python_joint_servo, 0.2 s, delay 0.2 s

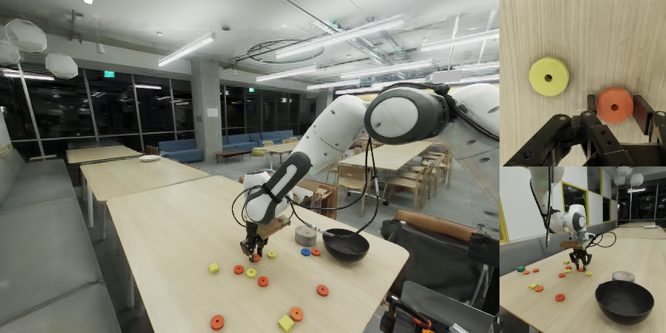R joints 6 38 0 -105 -2 144 9, 642 71 13, 0 -1 -100, 2 100 -1, 38. Camera 168 558 547, 70 -68 -24, -70 -72 -1
arm.servo_j([0.108, 0.668, 0.000, -1.828, -0.030, 2.511, 0.149])
arm.gripper.move(0.038)

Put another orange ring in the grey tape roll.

arm.servo_j([0.081, 0.590, 0.008, -1.869, -0.017, 2.479, 0.118])
arm.gripper.move(0.000)
